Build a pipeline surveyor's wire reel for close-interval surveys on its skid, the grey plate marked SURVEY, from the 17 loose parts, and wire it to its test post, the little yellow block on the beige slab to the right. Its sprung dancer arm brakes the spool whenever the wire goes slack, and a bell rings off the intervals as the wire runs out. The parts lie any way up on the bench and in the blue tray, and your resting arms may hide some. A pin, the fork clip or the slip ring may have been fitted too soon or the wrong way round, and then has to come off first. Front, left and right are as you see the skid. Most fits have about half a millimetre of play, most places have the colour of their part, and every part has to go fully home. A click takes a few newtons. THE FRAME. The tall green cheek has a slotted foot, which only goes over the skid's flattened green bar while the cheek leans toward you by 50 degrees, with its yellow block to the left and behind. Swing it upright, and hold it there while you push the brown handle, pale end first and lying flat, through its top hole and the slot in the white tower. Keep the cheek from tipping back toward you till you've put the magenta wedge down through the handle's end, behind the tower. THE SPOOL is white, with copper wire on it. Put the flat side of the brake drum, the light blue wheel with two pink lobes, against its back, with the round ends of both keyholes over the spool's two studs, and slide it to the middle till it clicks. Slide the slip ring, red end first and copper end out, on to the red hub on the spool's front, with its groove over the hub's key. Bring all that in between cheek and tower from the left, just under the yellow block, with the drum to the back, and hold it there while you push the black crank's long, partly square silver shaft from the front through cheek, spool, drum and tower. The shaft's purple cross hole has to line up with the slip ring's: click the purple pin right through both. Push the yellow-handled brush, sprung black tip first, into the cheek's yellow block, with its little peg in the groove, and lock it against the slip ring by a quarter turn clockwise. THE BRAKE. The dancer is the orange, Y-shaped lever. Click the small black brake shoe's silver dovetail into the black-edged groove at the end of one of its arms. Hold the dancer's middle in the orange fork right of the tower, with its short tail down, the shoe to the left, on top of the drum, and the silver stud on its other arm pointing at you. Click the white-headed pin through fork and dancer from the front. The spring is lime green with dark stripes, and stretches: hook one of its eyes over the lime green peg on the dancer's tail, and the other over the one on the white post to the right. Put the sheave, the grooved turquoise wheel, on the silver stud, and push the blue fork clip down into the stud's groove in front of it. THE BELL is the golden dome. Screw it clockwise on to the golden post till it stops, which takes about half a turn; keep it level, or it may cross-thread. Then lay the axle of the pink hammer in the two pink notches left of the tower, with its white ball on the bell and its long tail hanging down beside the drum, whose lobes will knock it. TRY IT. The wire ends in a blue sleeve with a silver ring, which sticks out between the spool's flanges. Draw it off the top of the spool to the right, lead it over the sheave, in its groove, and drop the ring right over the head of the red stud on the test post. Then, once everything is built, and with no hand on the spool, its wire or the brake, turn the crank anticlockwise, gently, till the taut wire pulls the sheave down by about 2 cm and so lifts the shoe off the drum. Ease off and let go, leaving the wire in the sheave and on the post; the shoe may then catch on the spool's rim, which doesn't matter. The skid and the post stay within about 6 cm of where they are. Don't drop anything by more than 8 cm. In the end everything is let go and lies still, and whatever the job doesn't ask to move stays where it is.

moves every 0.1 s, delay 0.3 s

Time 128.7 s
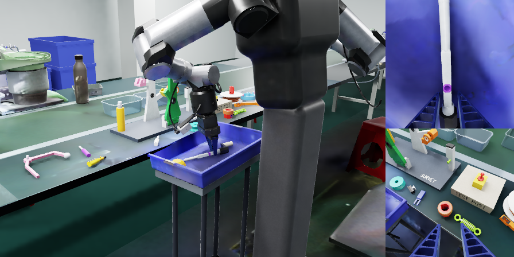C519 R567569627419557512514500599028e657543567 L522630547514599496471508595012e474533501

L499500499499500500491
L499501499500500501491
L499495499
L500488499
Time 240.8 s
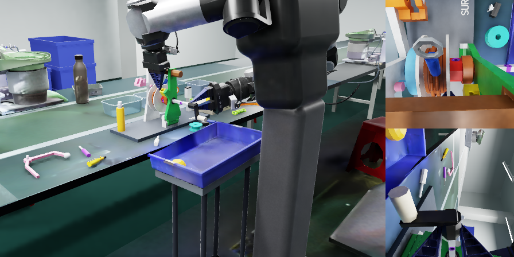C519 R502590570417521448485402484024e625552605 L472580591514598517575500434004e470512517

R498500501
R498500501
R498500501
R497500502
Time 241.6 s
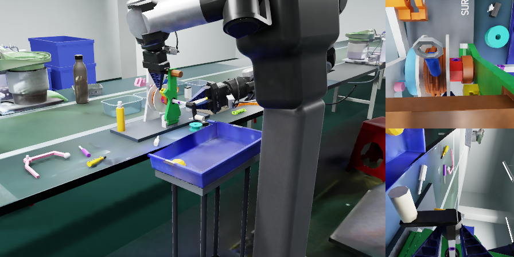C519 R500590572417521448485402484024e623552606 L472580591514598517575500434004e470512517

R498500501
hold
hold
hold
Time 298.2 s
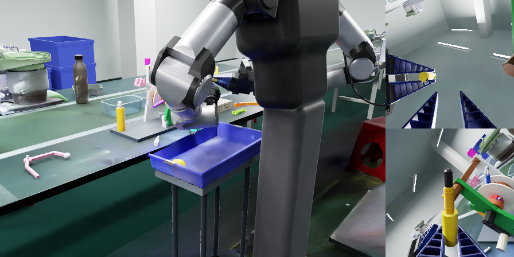C519 R517564582403476504481586548016e647552568 L514565573510484598404471505031e496541451

R495499498493498501490e495503502
hold
hold
hold
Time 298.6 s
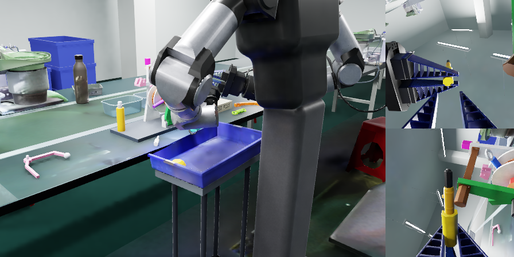C519 R511563581404472505473595518016e640556571 L514565573510484598404471505031e496541451

hold
L500500505
L501499510
L500500507
L499500506
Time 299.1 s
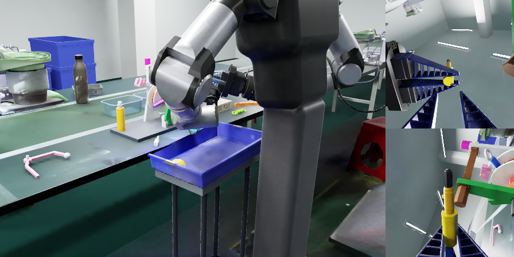C519 R511563581404472505473595518016e640556571 L514565574510484598404471505031e496542452

L499500508
L499499508
L499499507
L499500507
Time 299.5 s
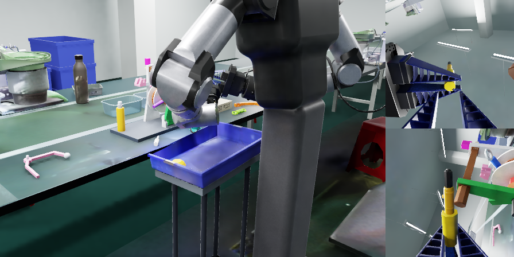C519 R511563581404472505473595518016e640556571 L515565576510484598404471505031e496543453

L499499507
L498500505
L499500505
L499500505
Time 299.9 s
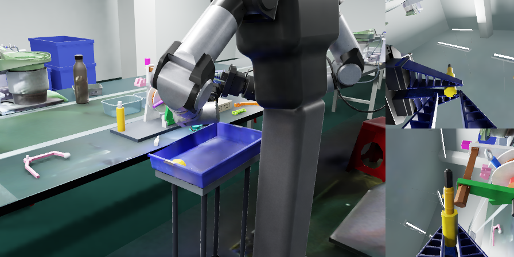C519 R511563581404472505473595518016e640556571 L515564580510484598404471505031e496545455

L498500504
L498500504
L499500504
L499500504
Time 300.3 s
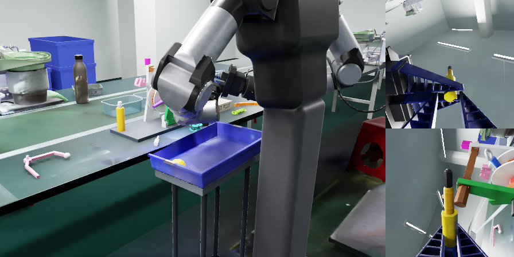C519 R511563581404472505473595518016e640556571 L515564581510484598404471505031e497546456

L498500502
L498500502
L499500503
L499500504
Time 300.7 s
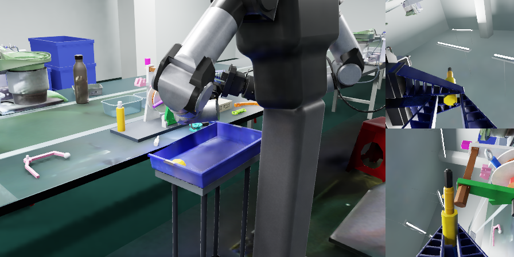C519 R511563581404472505473595518016e640556571 L516564583510484598404471505031e497546457

L498500504
L498500504
L498501503
L499501503
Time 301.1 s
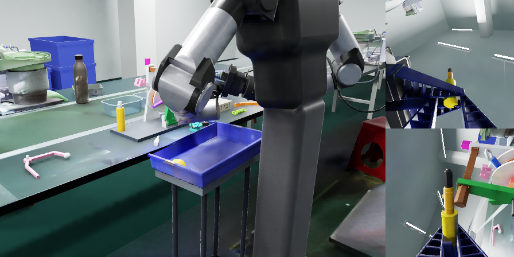C519 R511563581404472505473595518016e640556571 L516563584510483598404471505031e497547458

L498501503
L498500501499500500469
L498501500499500500469
L499500500500500500483
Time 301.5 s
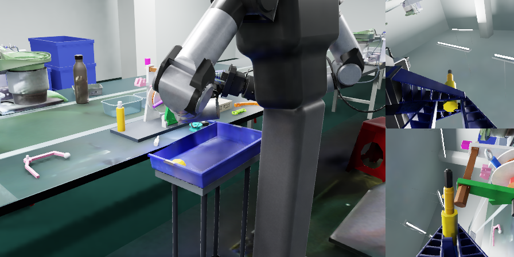C519 R511563581404472505473595518016e640556571 L516563585510483598404471505031e497547459

L500501500500500500485
L500501500500500500485
L500500500500500500485
hold
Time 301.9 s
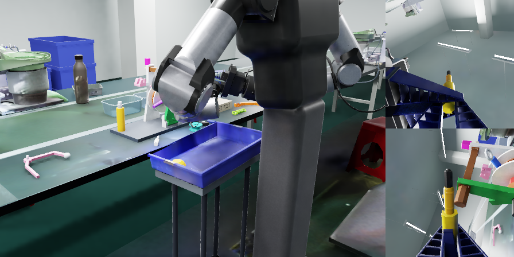C519 R511563581404472505473595518016e640556571 L515563585510484598404471505016e497547459

hold
hold
hold
R500500500500500500517
R500500500500500500517
R500500500500500500514
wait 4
